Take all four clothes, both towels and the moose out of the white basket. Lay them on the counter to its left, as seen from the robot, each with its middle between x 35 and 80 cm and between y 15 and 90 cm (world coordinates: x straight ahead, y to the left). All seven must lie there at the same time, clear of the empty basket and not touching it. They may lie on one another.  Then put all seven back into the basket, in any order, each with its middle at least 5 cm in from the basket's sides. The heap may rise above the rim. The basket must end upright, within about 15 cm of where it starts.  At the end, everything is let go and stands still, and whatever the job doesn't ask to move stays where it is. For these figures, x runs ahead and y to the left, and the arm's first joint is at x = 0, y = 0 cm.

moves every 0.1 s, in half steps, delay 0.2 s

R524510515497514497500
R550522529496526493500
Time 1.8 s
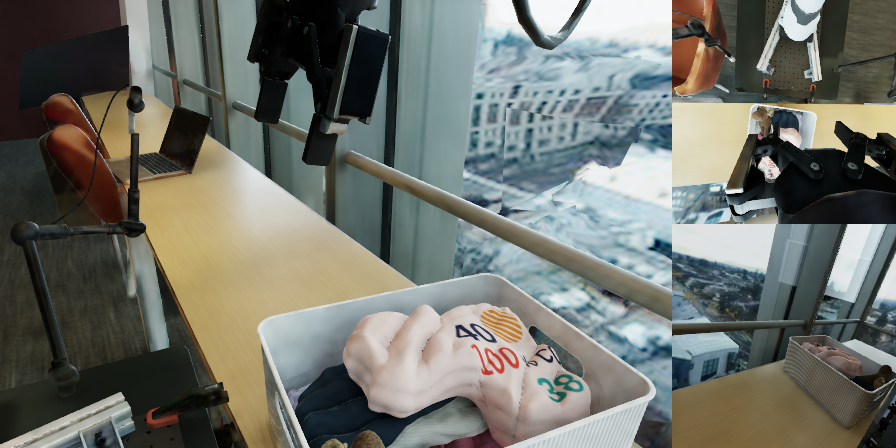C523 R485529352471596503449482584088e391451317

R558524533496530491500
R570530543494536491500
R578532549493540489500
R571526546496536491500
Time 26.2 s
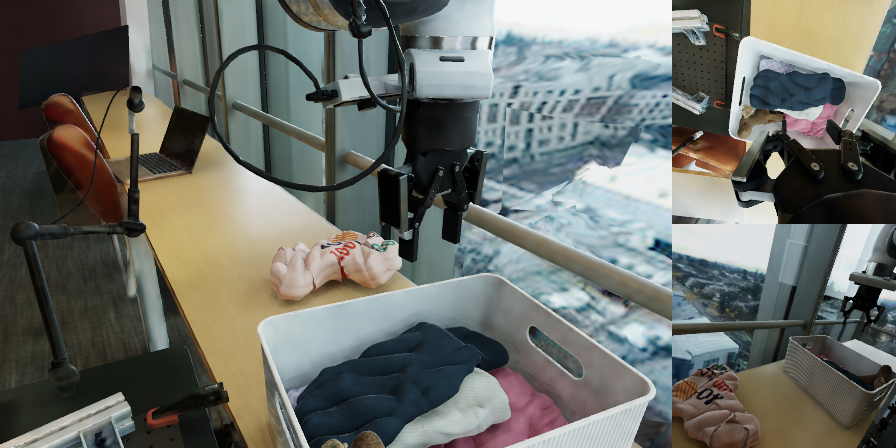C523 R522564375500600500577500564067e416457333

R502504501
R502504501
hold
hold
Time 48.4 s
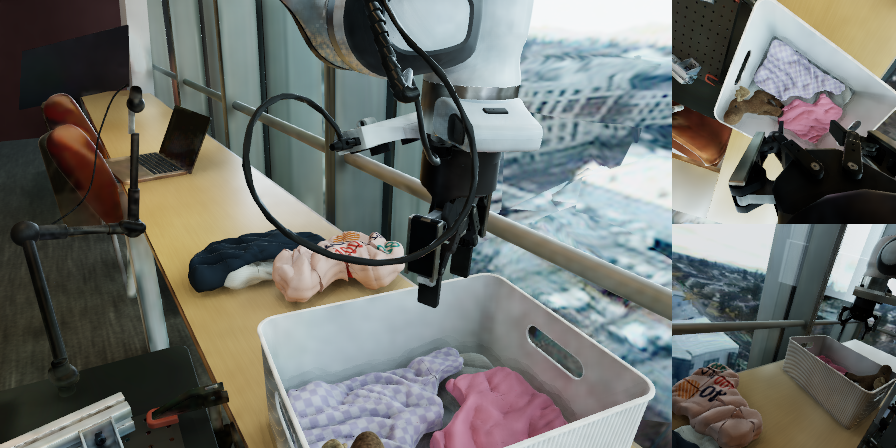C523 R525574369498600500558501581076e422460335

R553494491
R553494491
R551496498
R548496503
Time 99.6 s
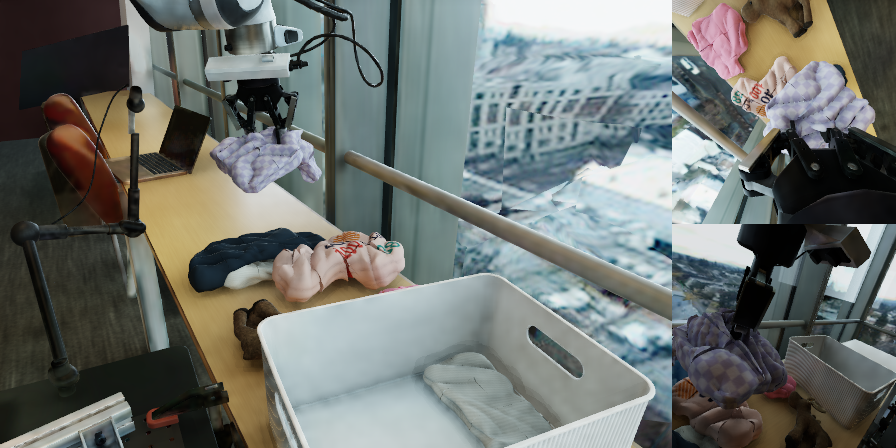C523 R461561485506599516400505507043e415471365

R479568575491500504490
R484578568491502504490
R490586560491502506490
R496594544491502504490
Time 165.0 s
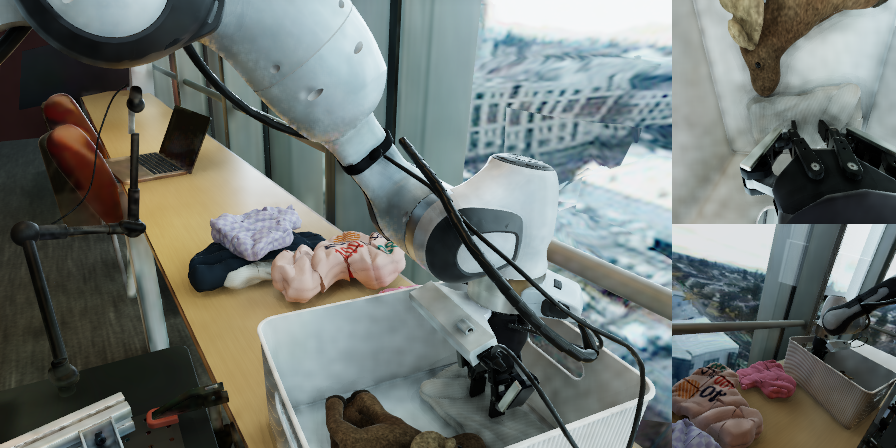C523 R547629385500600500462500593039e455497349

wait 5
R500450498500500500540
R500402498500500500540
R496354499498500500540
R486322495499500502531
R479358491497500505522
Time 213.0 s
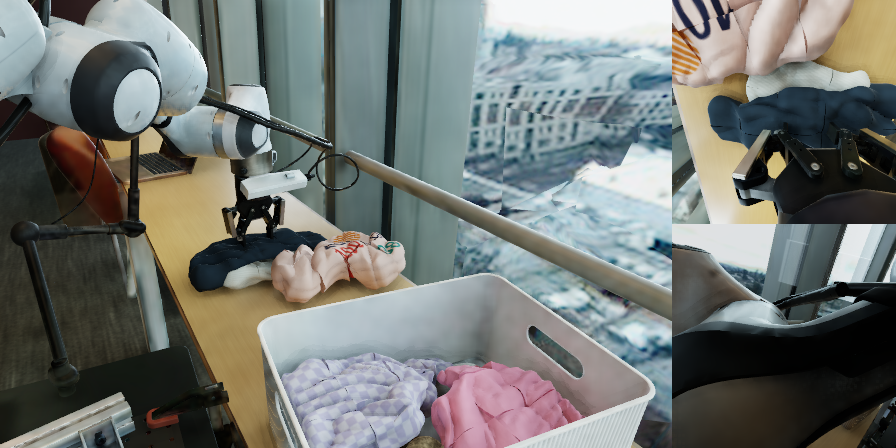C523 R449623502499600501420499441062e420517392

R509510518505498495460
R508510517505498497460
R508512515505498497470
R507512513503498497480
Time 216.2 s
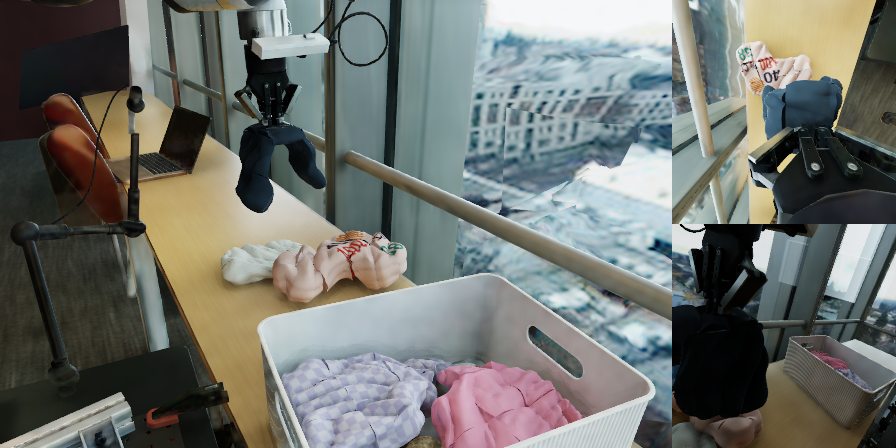C523 R463555490503600503420504440012e419484376

R476472477495498505490
R478474477495500505490
R482474478497500505490
R489476482
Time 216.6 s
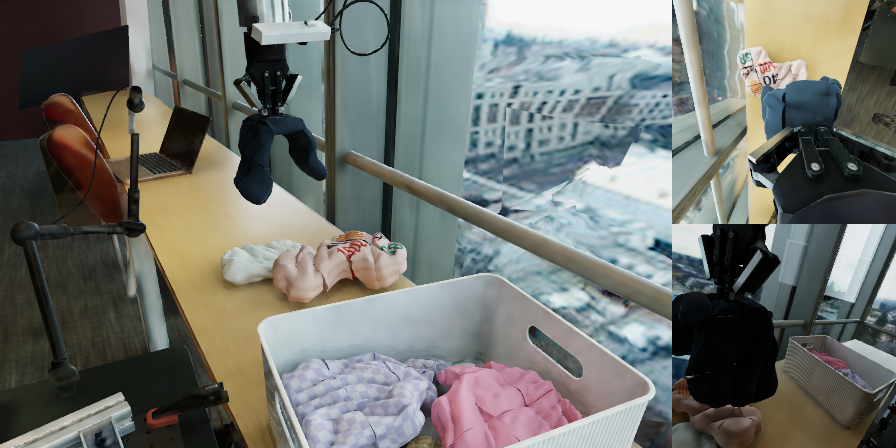C523 R463552488502600501420502440012e419482375

R497484486
R500496492
R501504496
R500508500
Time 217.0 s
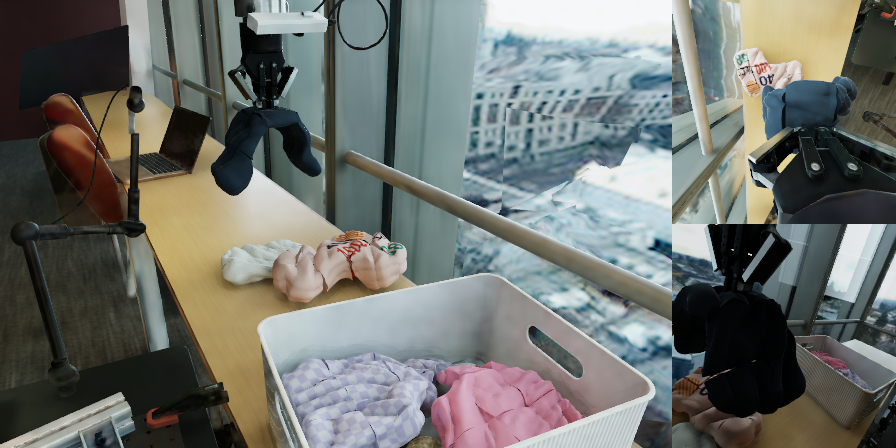C523 R461548485500600500420500440012e419480373

R499508504
R501504506
R502500508
R502498508
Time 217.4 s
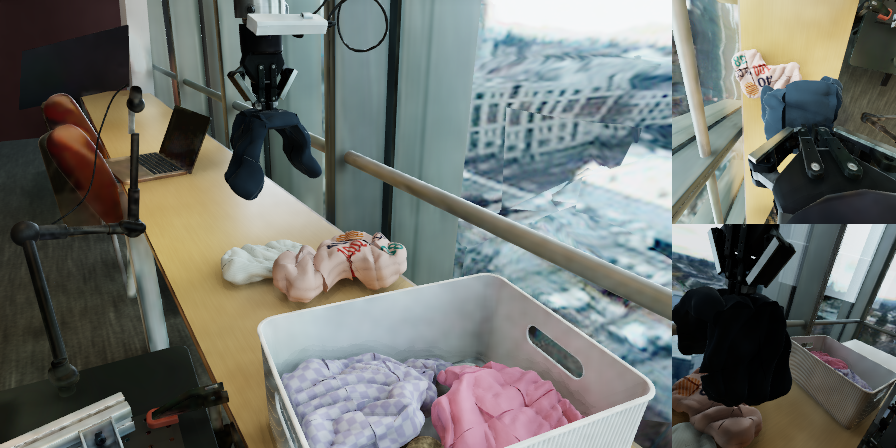C523 R461549484499600499420499440012e419479373

R502498508
R504498507
R503498505
R503500505
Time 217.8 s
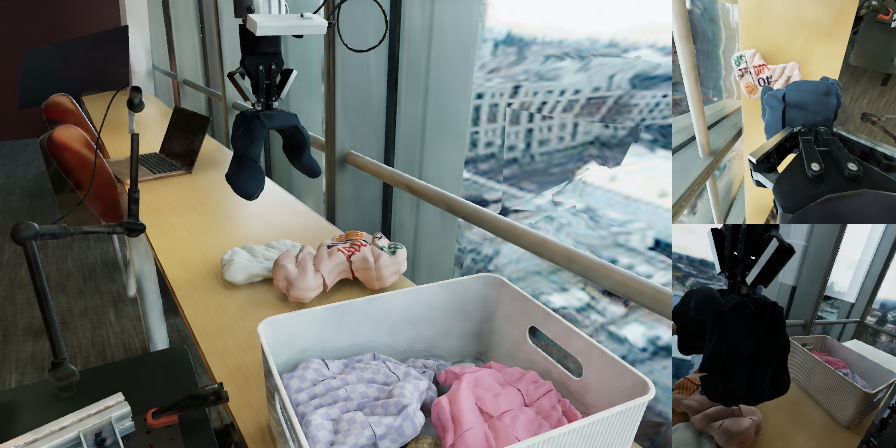C523 R461549485500600500420499440012e419479373

hold
hold
hold
hold
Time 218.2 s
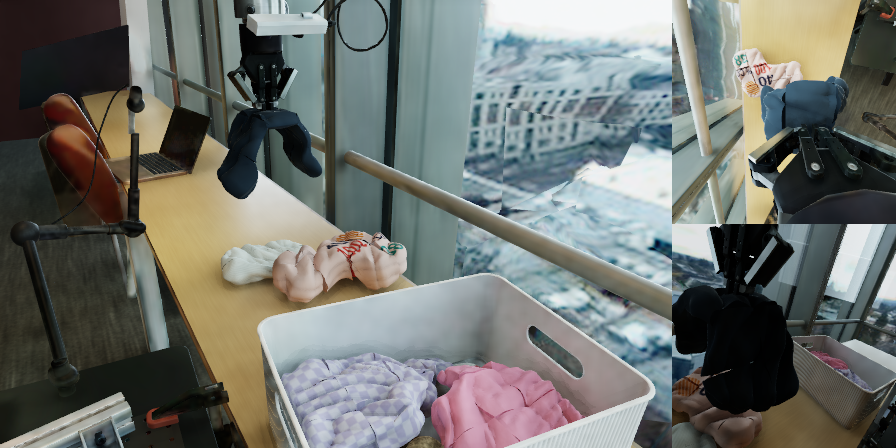C523 R461548485500600500420500440012e419479373

hold
hold
hold
hold
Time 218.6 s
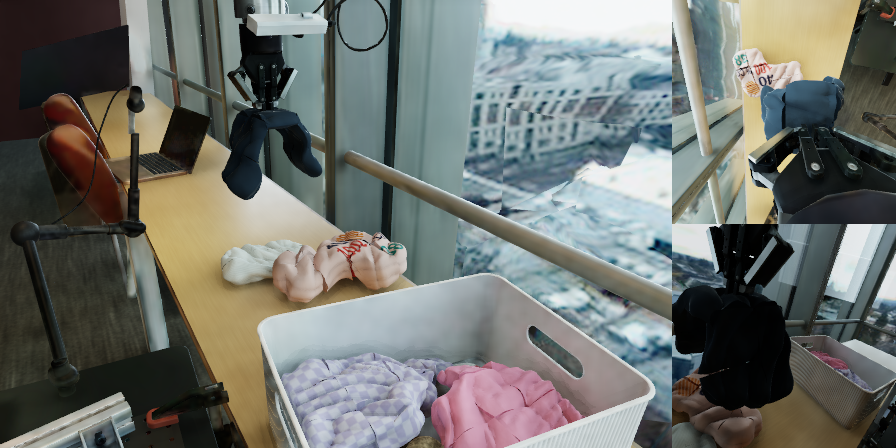C523 R461548485500600500420500440012e419479373

hold
hold
hold
hold
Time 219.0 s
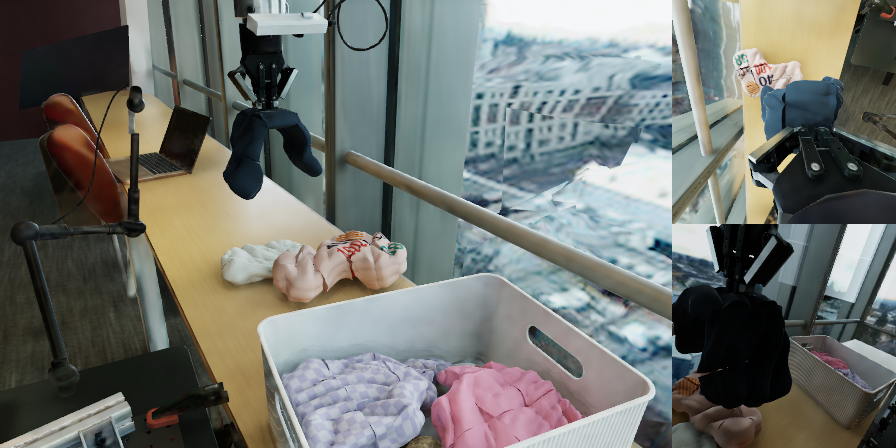C523 R461548485500600500420500440012e419479373

hold
hold
hold
hold
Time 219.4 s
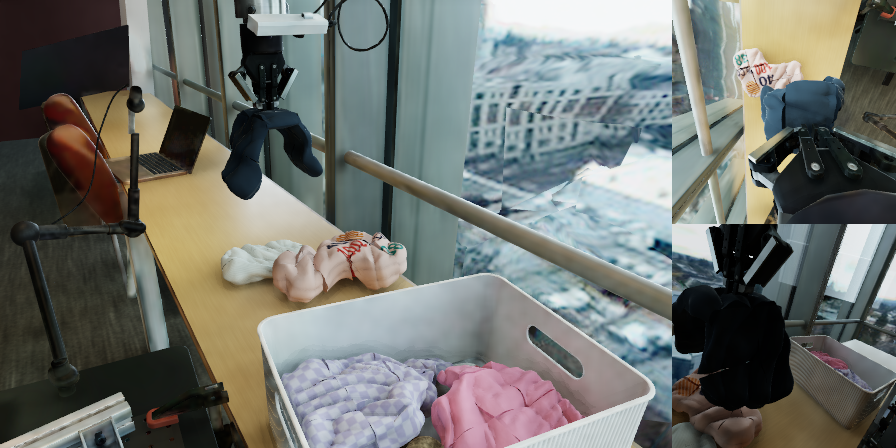C523 R461549485500600500420500440012e419479373

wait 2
R512498472
R526500446498502500490
R538498421498504500490
R544498403500506500490
R543494391500506500490
R536494386500506500490
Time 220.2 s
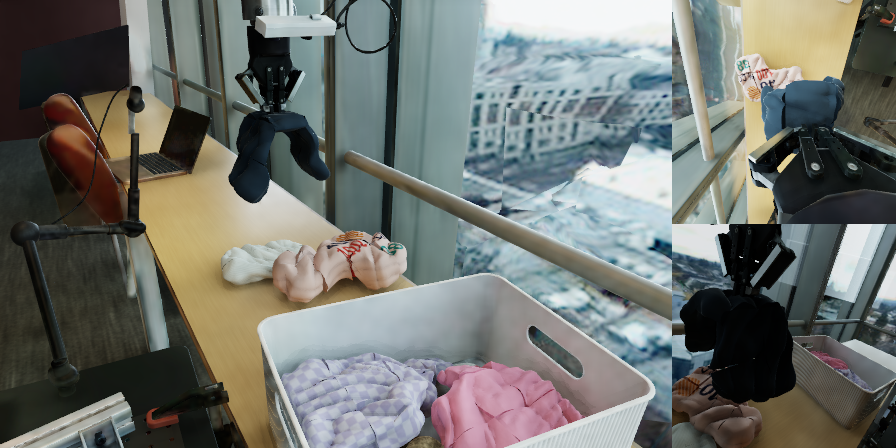C523 R466549481500600500420500441012e420478371

R531494383500506500490
R527496384500506500490
R526498387500506500490
R526498387500506500490
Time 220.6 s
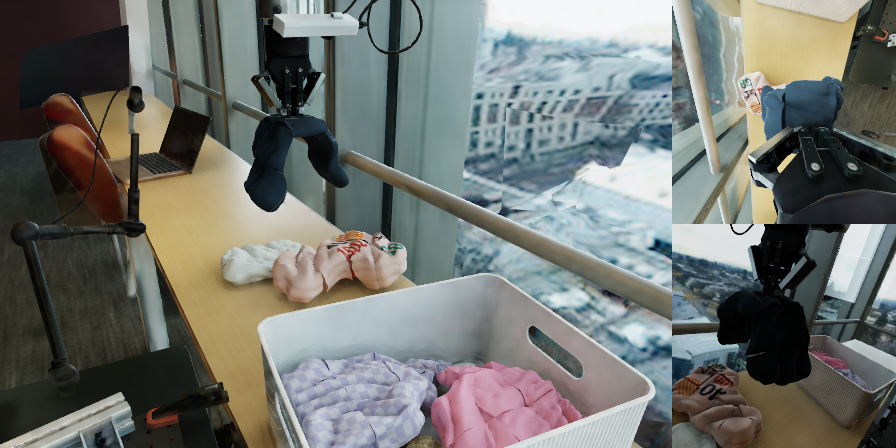C523 R475549469500600500418500443012e420471363

R526500389502506501490
R527500391502506501490
R527500391502506500490
R525498391502506500490
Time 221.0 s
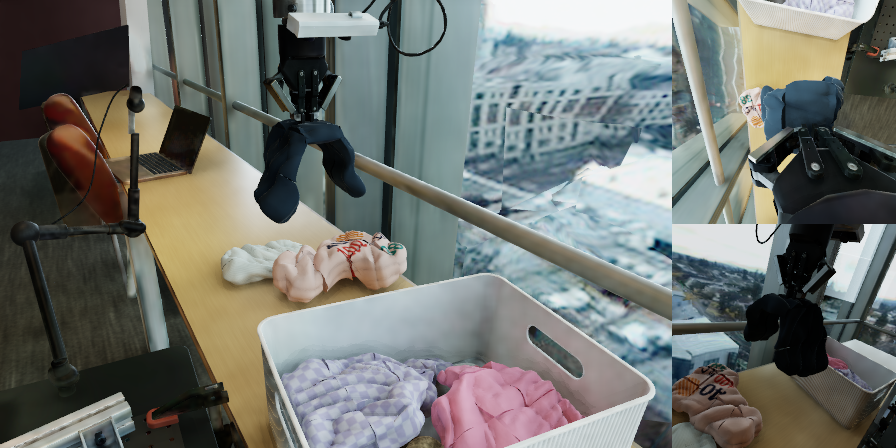C523 R482548455500600499416499446012e419466355

R524498395
R524498395502506500490
R524498397502506500490
R524500397502506500490
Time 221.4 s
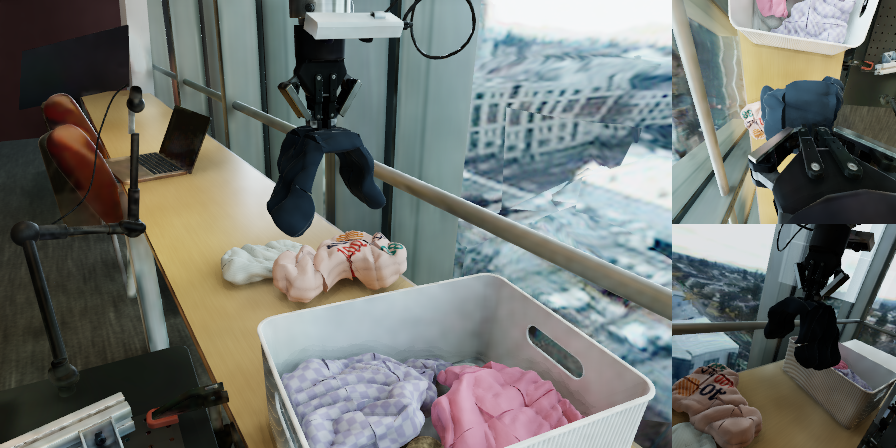C523 R490548441500600499415499448012e417462348

R525500399
R525500399502506500490
R525500401502506500490
R526500403504506499490
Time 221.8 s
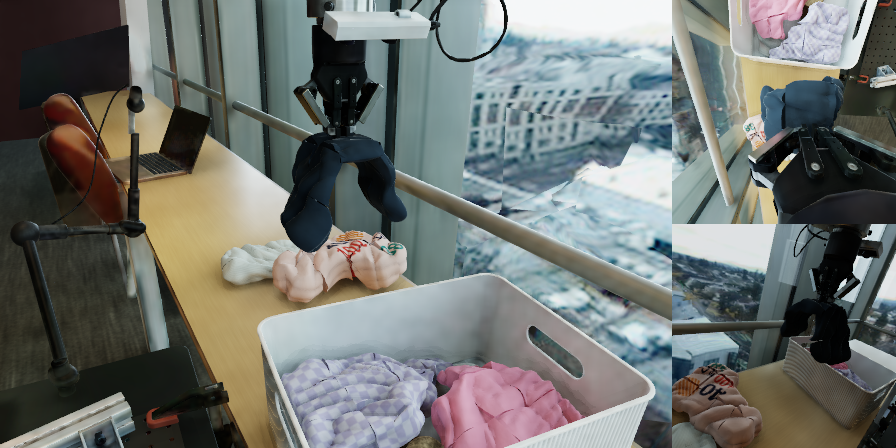C523 R497548428500600499413499451012e416459343

R524500404504506499490
R524500406504506499490
R524498406
R524498406502504500490
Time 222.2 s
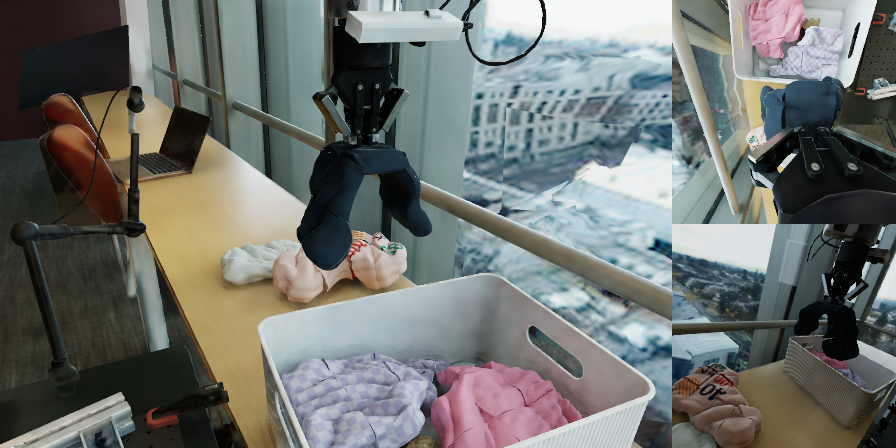C523 R504548414500600499412499453012e415458339

R525498407502504500490
R525500409504506499490
R525502409504508501490
R526504411504508501490
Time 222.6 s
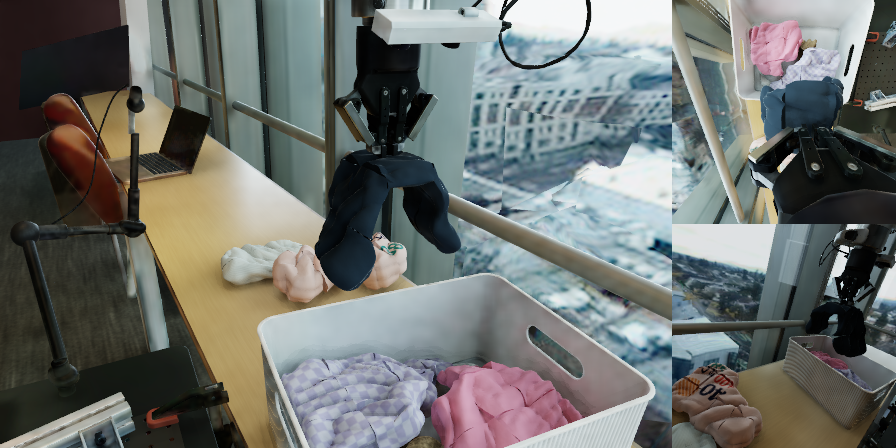C523 R511548401500600498410499456012e414457335

R526510411504508499490
R526516413502510500490
R523522416502510500490
R522536423502506500490
